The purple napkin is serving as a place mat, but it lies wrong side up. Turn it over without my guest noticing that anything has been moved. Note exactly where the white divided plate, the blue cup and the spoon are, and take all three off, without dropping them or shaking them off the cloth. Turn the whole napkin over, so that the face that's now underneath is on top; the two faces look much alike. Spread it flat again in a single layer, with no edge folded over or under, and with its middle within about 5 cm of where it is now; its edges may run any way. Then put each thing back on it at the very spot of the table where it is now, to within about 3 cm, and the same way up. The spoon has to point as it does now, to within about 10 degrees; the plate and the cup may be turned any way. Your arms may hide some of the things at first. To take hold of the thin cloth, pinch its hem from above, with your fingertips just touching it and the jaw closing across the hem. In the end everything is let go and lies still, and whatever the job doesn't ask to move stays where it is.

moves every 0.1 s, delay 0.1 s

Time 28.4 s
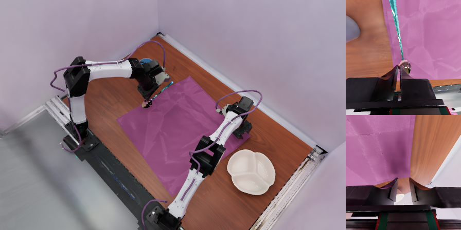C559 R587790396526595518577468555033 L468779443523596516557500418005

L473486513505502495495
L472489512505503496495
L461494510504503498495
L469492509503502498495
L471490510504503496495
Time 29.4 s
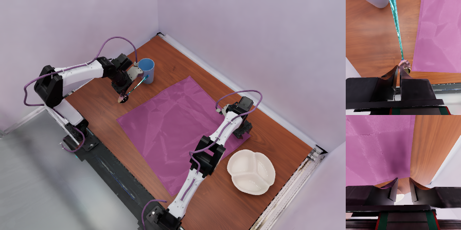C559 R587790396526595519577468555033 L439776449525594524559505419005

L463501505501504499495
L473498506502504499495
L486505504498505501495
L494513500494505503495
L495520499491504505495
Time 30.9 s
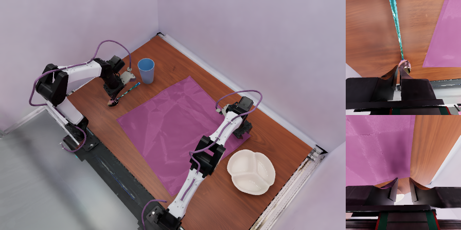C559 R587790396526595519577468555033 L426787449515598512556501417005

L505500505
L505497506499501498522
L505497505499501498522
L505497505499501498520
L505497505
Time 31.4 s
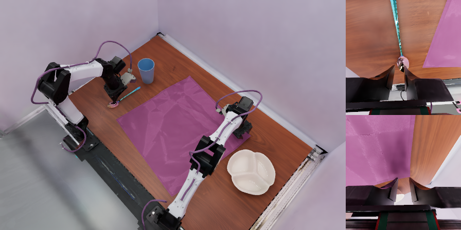C559 R587790396526595519577468555033 L425788449514598510556500417025

L504497504
L502498502
hold
hold
hold
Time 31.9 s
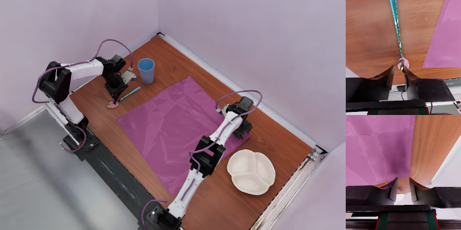C559 R587790396526595519577468555033 L427787451516598510555499417026

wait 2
L504489501501502501500
L508477503502503501500
L518468506504507501500
L523465506505510501500
L524467504505513503500
L522469503505513505500
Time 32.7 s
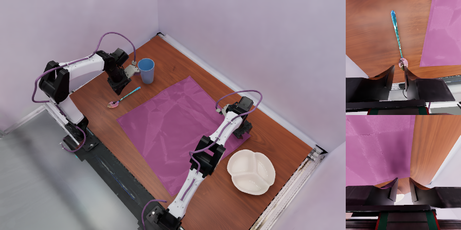C559 R587790396526595519577468555033 L434777454520597513550501414026

L521470504506513506500
L522469505506513506500
L513479503505509505500
L515480505505510505500
L517481505506511506500
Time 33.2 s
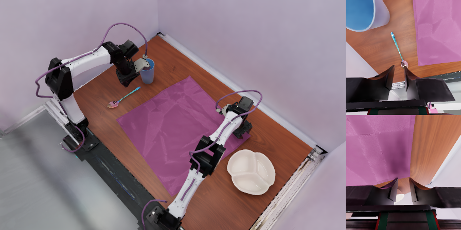C559 R587790396526595519577468555033 L445765457522596516537507407026

L526475508507514505500
L521482507506511504500
L521485507507512504500
L523488508508514505500
L525489509508514505500
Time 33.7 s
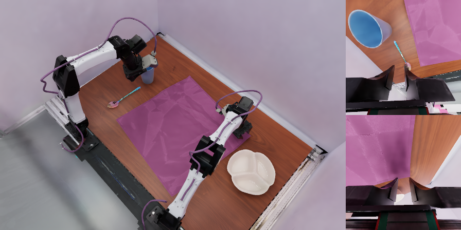C559 R587790396526595519577468555033 L454757460522596519523514404026

L532491511510516504505
L534493512511517504505
L529495511510515504500
L534496513511517503500
L536498514511518503500
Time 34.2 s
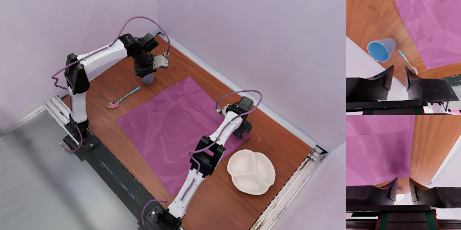C559 R587790396526595519577468555033 L467754464525594523504523403030

L533497514511516502500
L538499514512517502500
L540500515512518502500
L538498515512516500500
L541501516512517500500
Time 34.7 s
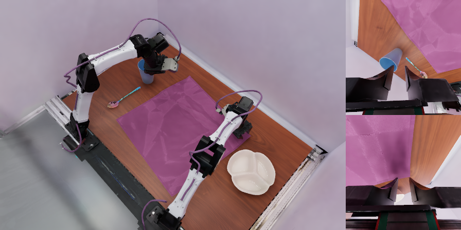C559 R587790396526595519577468555033 L480755468527593525483531406030

L542503516513518500500
L540500515512516499500
L543506515513517499500
L543510514513517499500
L540509514513516499500
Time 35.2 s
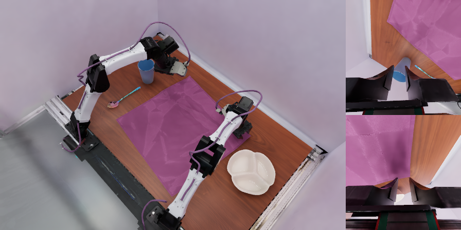C559 R587790396526595519577468555033 L493759473531591527464538415030

L541515514512515499500
L541518514512515498500
L543521515512515497500
L534514512510511497500
L535515511510511497500
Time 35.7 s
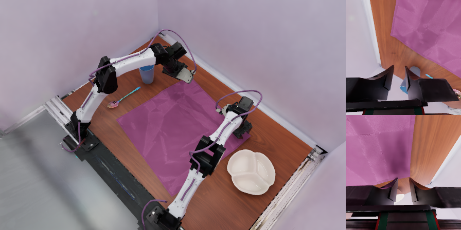C559 R587790396526595519577468555033 L504769477535589529449544426030

L536516510511512496500
L541520511512513496500
L533516508510510496500
L533521508509511497500
L534520509509511497500
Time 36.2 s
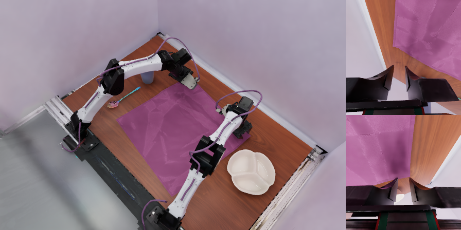C559 R587790396526595519577468555033 L513779480538587530439548437030

L534516509509511496500
L533516507508510496500
L529514504507509496500
L525504502506507495500
R500503501498500501500 L521502500504505497500
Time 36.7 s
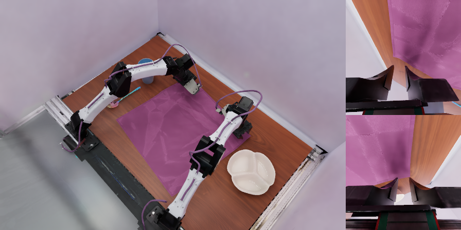C559 R587790396526595519577468555033 L520789484540586531432550446030

R501505502497500503500 L517502498501503499500
R501509502497500503500 L514505497
R500516501497500503500 L507512494
R496523495496500504500 L502514491
R496526495496500504500 L502514492
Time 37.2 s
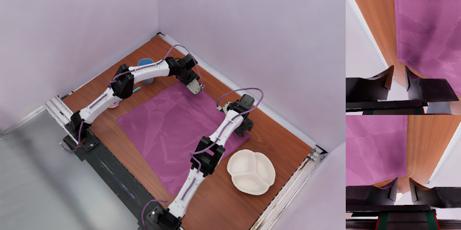C559 R588787398527594520577467555033 L524790486543585532432553449030

R496528495496500503500 L502516492
R497525497496500503500 L502516492
R498524498497500502500 L503516492
R500521500 L505514493
R500521500 L506513493
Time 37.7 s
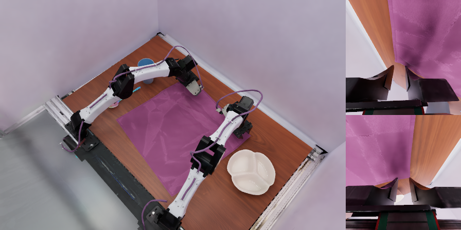C559 R587790397525595518577469556033 L523792485541586531431551449030

R499522499 L506512494
R499522498498500502500 L506511494
R499521498497500502500 L505511493
R499518499 L505511493
R500516500 L505510493
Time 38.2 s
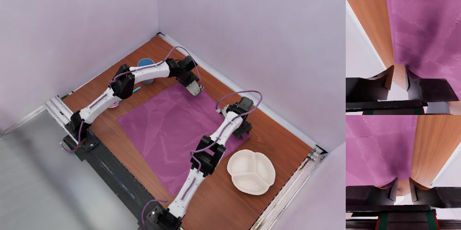C559 R587792397525595517577470556033 L524793485541586531432552449030

R500516500 L505508493
R500515500 L505509493
R500509501 L504508494
R501505501 L502507495
R501504501 L500506495
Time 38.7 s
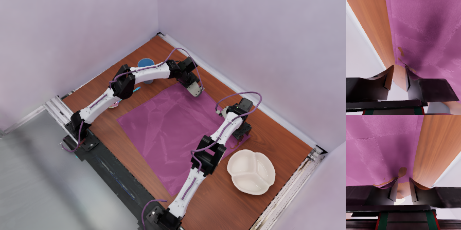C559 R587795397524596516578471556033 L525794485543585531432553450030

R501504500 L498506496
R499504500 L497506497
R499504499 L496506498
R499504499 L496506498
R499504499 L496506498
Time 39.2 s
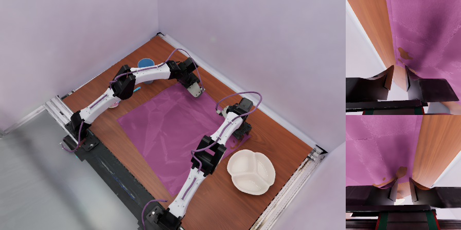C559 R588795397524596516578471556033 L526794484544584532432554450030

R499504499 L496505498
R499504499 L496505498
R500504499 L496505498
R499504499 L496505498
R498504498 L494505497
R496504497 L492506495
R493504495500499501500 L486506491
R489504492 L481505488498499501500
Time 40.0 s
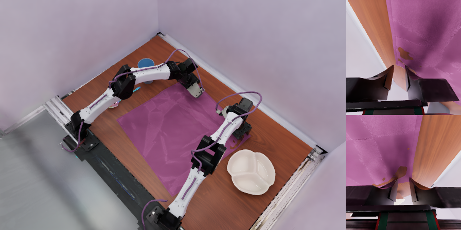C559 R588795397525596516577470556033 L526794484544583533433555451030

R483505488499497501500 L473505483497498503500
R477505485498497502500 L466505479496496504500
R470505481497496503500 L462505476496495504500
R465505478496495504500 L458505475496494503500
R460505476495495505500 L456504474497493503500
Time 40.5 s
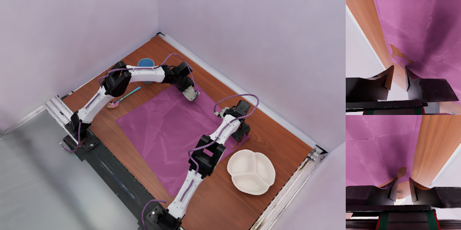C559 R586795396529593521575464556032 L518793478545582534434557451030

R458505476495494506500 L456504475497493503500
R459505476495495506500 L458504476496493503500
R460505476495495506500 L460504477496493503500
R462505478495495506500 L464504480496493503500
R464505479495495507500 L466504482496493503500
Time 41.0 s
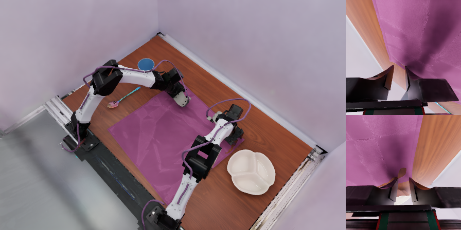C559 R578794391529593522572464560032 L506793470544582536436557448030

R468505481495496507500 L472503486496494503500
R471505483495497507500 L477503489496495503500
R474503485495498507500 L482501492497496503500
R476501485495498507500 L485499494497497503500
R477496486495498507500 L487494495497497503500
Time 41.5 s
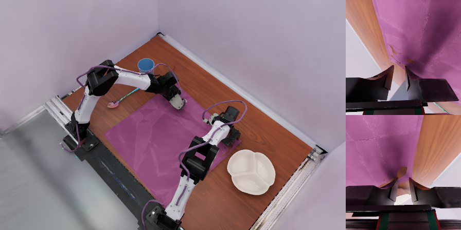C559 R575794390529593522570464562032 L501793466543582537438557446030

R477491486495498507500 L488489496496497503500
R479484486494498509500 L489482498496497504500
R483476488493498510500 L490475500495498505500
R491474491491499513500 L494475503492498508500
R501475497490500513500 L498474507491498508500
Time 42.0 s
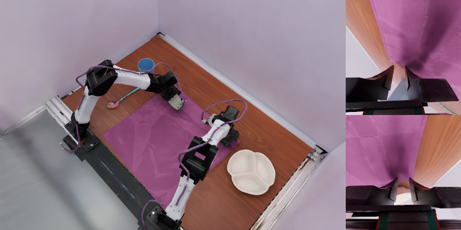C559 R572793388523596518571471564032 L498793465537586535435551444030

R505483497490500512500 L504475510492498505500
R503490488489500512500 L506479514492498506500
R500491481488500511500 L503483517491498508500
R499487483490499510500 L504482519491498507500
R497484487494499507500 L503481518492498507500
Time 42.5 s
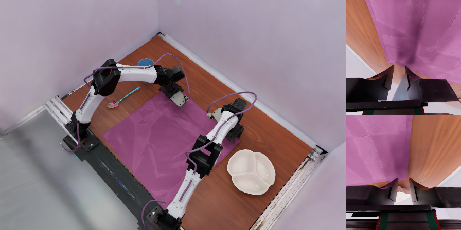C559 R576791391512599510574484566032 L499792465525594523429534438030

R494484487496499505500 L500480515492498507500
R493485486497499504500 L501479513493499506500
R495484490 L500480511494500505500
R497484492 L497481511495500504500
R499483493 L497481510497500502500
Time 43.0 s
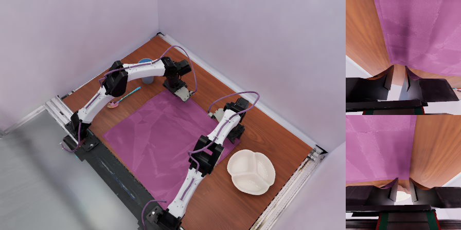C559 R575791390508600506574490567032 L501791468514598513427520434030

R500484495 L498481510
R501483498 L499481510
R501484501 L502480510502500496500
R501486502502500498500 L505479512503500495500
R501488502502500498500 L506479513503500494500
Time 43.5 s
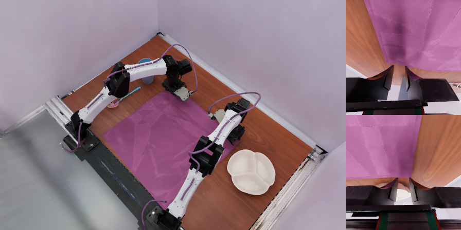C559 R575790388506600504574493567032 L499792467508599509427512433030

R501491503 L506481512503500494500
R501495502 L504486509502500496500
L503490505502500497500
L504491502502501497500
R500503501 L503494499
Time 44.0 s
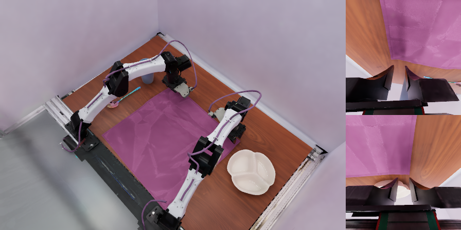C559 R575787388507600506574491567032 L500788471512599511427516433030

R500502500 L502495499
R500502500 L501495499
R499502500 L500496499
R499503500 L500495500
R499503500 L500495500
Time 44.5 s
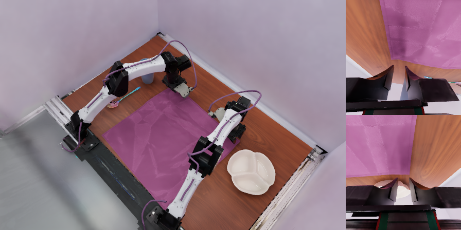C559 R575787388507600506574491567032 L499788471512599511427516433030

R499503499 L501495501
R499503499 L501498501
R499503499
R499503499 L499502500
R499503499 L499503500
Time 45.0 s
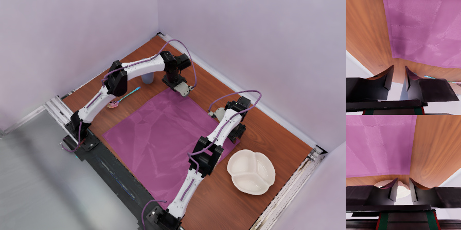C559 R575787388507600506574491567032 L500787471514598512427518434030

R500502499 L499502500
R499502499 L499502500
R500503499 L499502499
R499502499 L499502500
R508506503501501498500 L508505505502501498500
R516509506503502496500 L516507511504501496500
R521512509504503495500 L523509515506502494500
R523515510504503495500 L525512516507502493500
R521516506503503496500 L521515515506502495500
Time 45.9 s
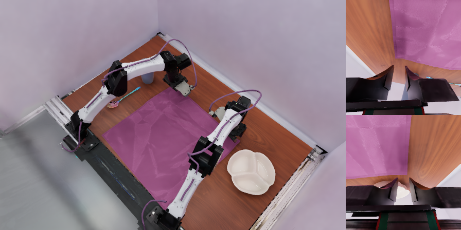C559 R577786390509599509574487566032 L503786472518597514428523435030

R518519504501503497500 L515521512504501498500
R515519503501502497500 L509526509
R511520502 L506530507
R509523501 L504529506
R507522499 L503524505
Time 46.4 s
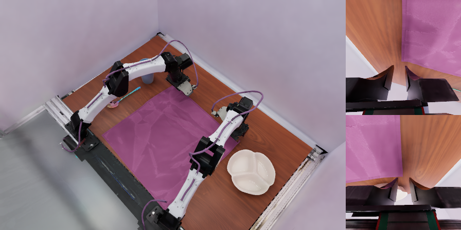C559 R580789392512599512574483565032 L507788475523596517428528437030

R507520499 L502525504
R508520499 L500527503
R507519498 L499527503
R507517498 L499525503
R507515498 L499523503
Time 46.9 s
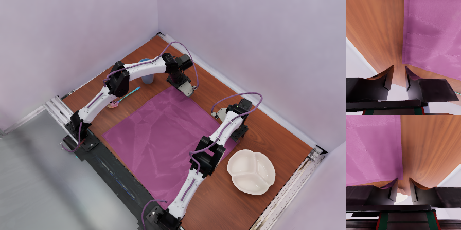C559 R580792392512598513574483565032 L508790475524595518428530437030

R505515497498501500491 L498522502501500503493
R504515495498501500491 L497522501500500503493
R504515495498501500487 L496521500500500503488
R504515495498501500493 L498513501501500502493
R505510497499501499491 L500510502501500501492
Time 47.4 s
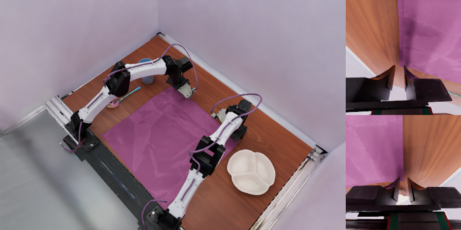C559 R580793391512599512574484565020 L507793475522596517428528437020

R506508498 L499507502
R505508497499501499494 L500505502501500501494
R505506498 L499505501
R505505498 L500503501501500501495
R505505498 L500503502
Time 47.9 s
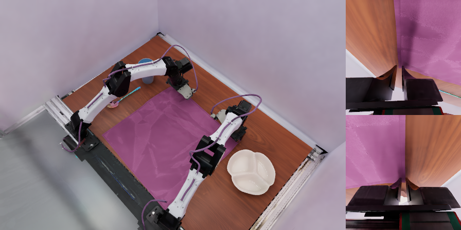C559 R580794391511599512574484565011 L507795475522596517428528437012

R505505498 L500503502
R505505498 L500503501
R503505498 L500503501
R502505498 L500503501
R500505499499500500489 L500503501500500500491
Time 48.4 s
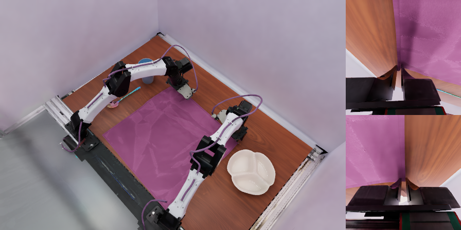C559 R581794391513598512575483564011 L507795475522596518428528437010

R499505500499500500489 L500503500500500500490
R499505499499500500492 L500503499500500500492
R499504499499500501492 L500504499499500500492
R499503499499500501492 L499504499499500501492
R499501500 L498504499
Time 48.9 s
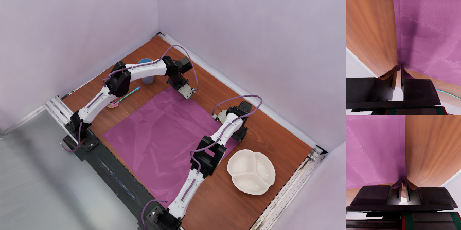C559 R581795391513598511575483564008 L507794476523596518428529437009

L499503499
hold
hold
hold
hold
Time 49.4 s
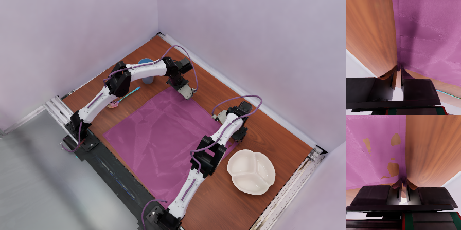C559 R581796391513599511575483564008 L507795475522596518428529437009

hold
hold
hold
hold
hold
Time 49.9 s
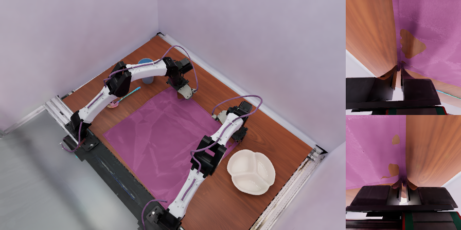C559 R581796391513599510575484564008 L507795476522596518428529437009

hold
hold
hold
hold
hold
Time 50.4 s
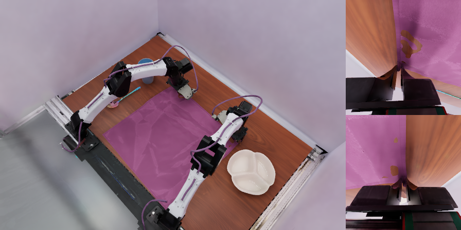C559 R581796391513599510575484564008 L507795476522596518428529437009

hold
hold
hold
hold
hold
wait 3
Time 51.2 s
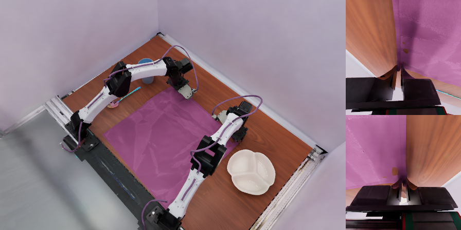C559 R581796391513599510575484564008 L507795476522596518428529437009

R501488503504500496492 L502488502503500496492
R504477505507500492492 L504477505506500493492
R507458510513500486492 L507459509511499488492
R512438514518499480492 L510439513515499483492
R518420519522500475492 L514420518520499478492
R519429518519500477492 L515424518518499479492
R522427520519500476492 L519416520520499477492
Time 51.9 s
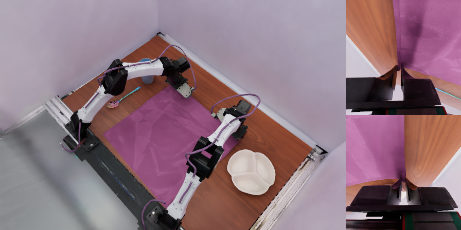C559 R582785392522595522572469562008 L507788477529592526431539439009

R522430519519500475492 L519416520521500476492
R521425519521500474492 L517415519522500476492
R516435515517500478492 L513429515518500480492
R518424517519500476492 L515420517520499478492
R519420517521500474492 L515414518521499476492
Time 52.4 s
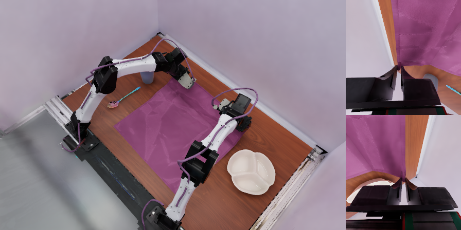C559 R587767398540583538563445554008 L512769483546579541441562448009

R515436513517500478492 L511429514518499480492
R515428514519500477492 L511420515519499478492
R516418515521501475492 L511412516521499476492
R513430512517501478492 L508423513518499479492
R513422512519501476492 L508414513520499477492
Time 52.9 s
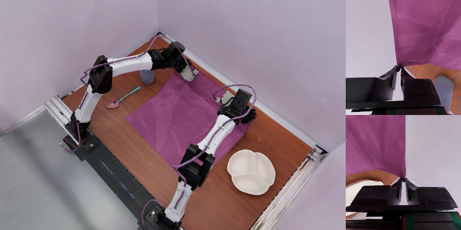C559 R592752403554568550551426545008 L517753487559562552453578459009

R513415513521501474492 L508408514521499475492
R510426510518501478492 L505420511518499478492
R507415506521501476492 L502409508519499477492
R502427502517501480492 L499421503516499481492
R500413500521501477492 L497406501518499479492
